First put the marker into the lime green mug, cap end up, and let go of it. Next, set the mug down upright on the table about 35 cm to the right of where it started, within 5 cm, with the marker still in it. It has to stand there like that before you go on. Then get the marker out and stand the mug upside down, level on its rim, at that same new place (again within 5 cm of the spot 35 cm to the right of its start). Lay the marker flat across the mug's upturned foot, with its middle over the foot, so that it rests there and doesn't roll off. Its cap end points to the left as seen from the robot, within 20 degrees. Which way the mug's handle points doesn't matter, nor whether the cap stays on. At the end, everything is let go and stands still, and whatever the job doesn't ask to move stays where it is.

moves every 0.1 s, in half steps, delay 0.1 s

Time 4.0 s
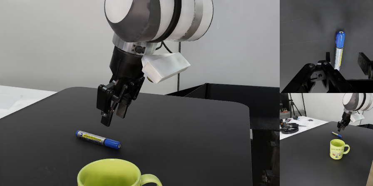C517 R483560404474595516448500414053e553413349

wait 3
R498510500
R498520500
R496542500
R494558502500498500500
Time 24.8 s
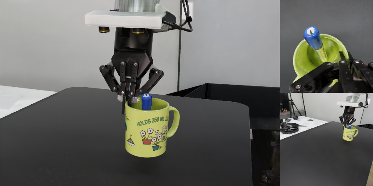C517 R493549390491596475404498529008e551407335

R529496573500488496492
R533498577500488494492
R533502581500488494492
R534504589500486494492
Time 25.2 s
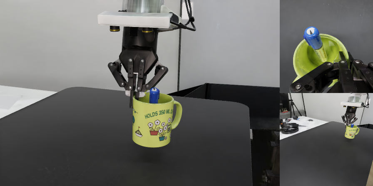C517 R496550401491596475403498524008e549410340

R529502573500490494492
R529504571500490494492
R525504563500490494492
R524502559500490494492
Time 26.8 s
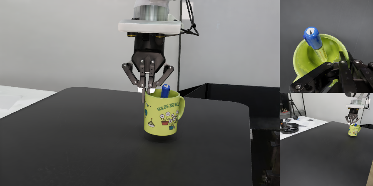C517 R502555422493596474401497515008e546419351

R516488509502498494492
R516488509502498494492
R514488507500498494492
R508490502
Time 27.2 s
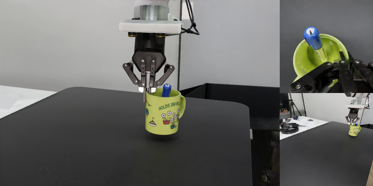C517 R504554423495596474401499514008e546420351

R502492500
R500496498
R498498496
R498498496
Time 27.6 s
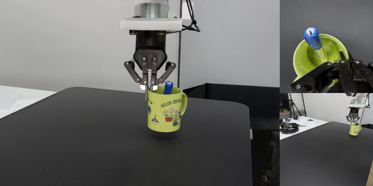C517 R504553424496596474401500514008e546420351

R498498496
hold
hold
hold
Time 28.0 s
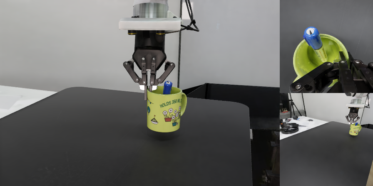C517 R504553423497596474401500514008e546420351

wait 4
R502504498
R502508498504500500492
R502516498
R502526500506500500492
R500532502508500500492
R500536506510500502492
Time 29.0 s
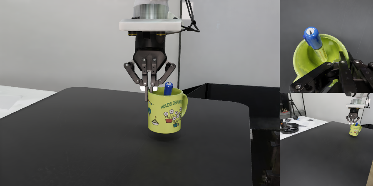C517 R504554423497597474401501514008e545420351

R498536506508500502492
R496534506506500502492
R494530508
R492526508506500504492
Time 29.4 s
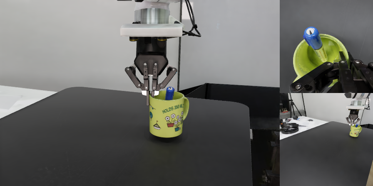C517 R505557422498597475401502514008e545420351

R490524510506500504492
R490520508506500504492
R490520508504500504492
R490518506
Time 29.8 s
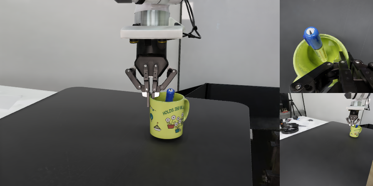C517 R505557422498597476401502514008e544421351

R490518506504500504524
R492516506504500504524
R494512504502500504523
R498510502500500504514
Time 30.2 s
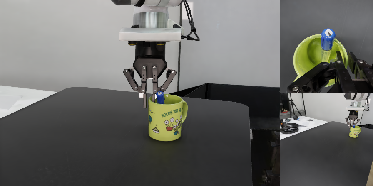C517 R504559423497597478401501514027e544421351

R500510500500500502505
R502508500
R502504500
hold
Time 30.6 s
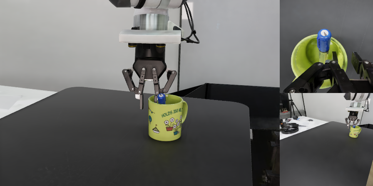C517 R504560423497597478401500515032e544421351

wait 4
R500490502
R500482504
R502460508498498500500
R502438512
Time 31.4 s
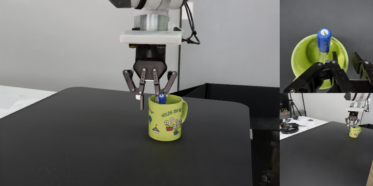C517 R504560424496597478401499514032e544421352

R508422510488496502500
R516412505478492499500
R532418495466486499500
R545428488458482498500
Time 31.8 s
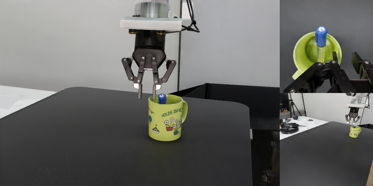C517 R504550424494595471401497512032e547419352

R549448482458482496512
R545464482462482494512
R537482483466484493509
R529492487472486493500
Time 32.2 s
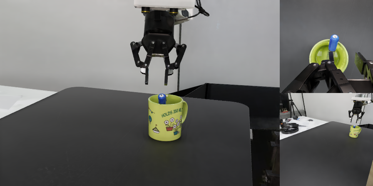C517 R509542421494588453400496506044e551420356

R524500491474486491500
R526502493474486491500
R526502493474486491500
R526500497476486491500
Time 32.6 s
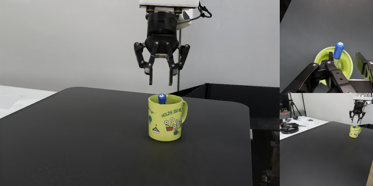C517 R511542418496582442400496502044e551424361

R524502499478488489500
R522502501480488489500
R518502503486490489500
R516500505490492490500
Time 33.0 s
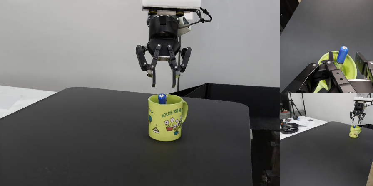C517 R513543417498576435400496498044e550429364

R514498507494494490500
R514494505494494490500
R516494505496494490500
R512496504496496492500
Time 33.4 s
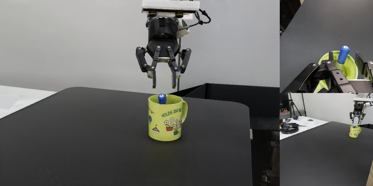C517 R514543418501575434400497496044e550431366

R508500502498500494500
hold
hold
hold
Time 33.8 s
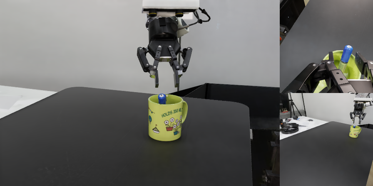C517 R515543418503574433400499495044e550432367

hold
hold
hold
hold
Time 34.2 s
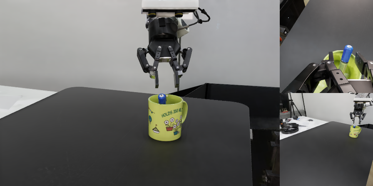C517 R515543418503574433400500496044e550432366

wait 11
R498500496502504500500
R496504494504510500500
R490512488508522498500
R485522485514534501500
R479530477514536501500
R479534469514534501500
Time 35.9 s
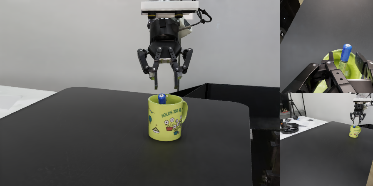C517 R514545418496577436400501507044e551429365

R483534465510526500500
R487532467508518500500
R491526476506510502500
R493520484504508502500
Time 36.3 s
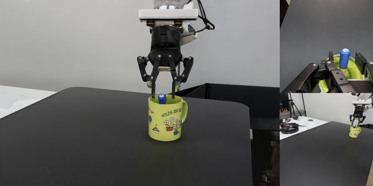C517 R512550413491579439401502516044e551426362

R492512494504506502500
R492506500504504502500
R492504504504504502500
R492504504504504502500
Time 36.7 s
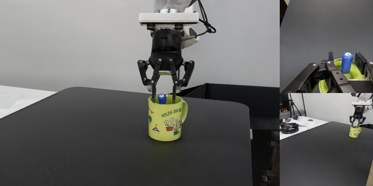C517 R512551412491579439401502517044e551425361

R492504504504504502500
R494504502
R498502502502502500460
R500502502502502500460
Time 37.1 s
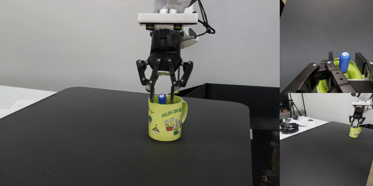C517 R511551412489579440402500518040e551425361

R502500502502500500460
R504500502502500500469
R504500500500500500479
R502502500500500500482
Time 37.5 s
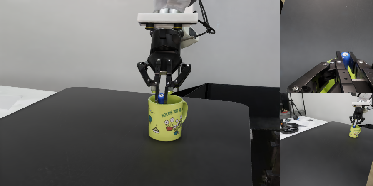C517 R511551412489580441402500519017e550425361

R500500500500498500482
R500500500500498500482
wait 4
R502488498
R502476496
R501442486
R503412476
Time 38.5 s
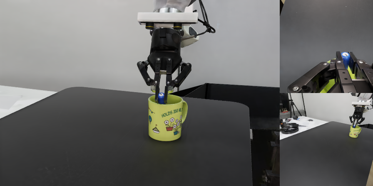C517 R511550412489580441402500519017e551423359

R503386466
R506370458500500496490
R502388444508506494490
R495410430516510491490
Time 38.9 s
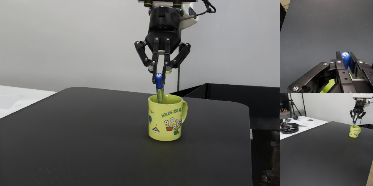C517 R509534409487581443402498519017e555415352

R485452413527514487490
R478486405535516485490
R485502417531514487490
R487516417533514487490
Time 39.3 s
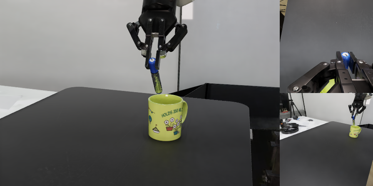C517 R503529398488589455403499525017e560405340

R489524423535516487490
R491522436531516487490
R485530433533516487490
R481536433535518485490
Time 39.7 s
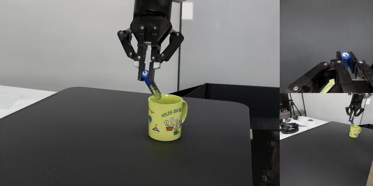C517 R501534388490595470405500532017e564400330

R484534445533516487490
R482544445533516487490
R482552449535516485490
R484550459531514487490
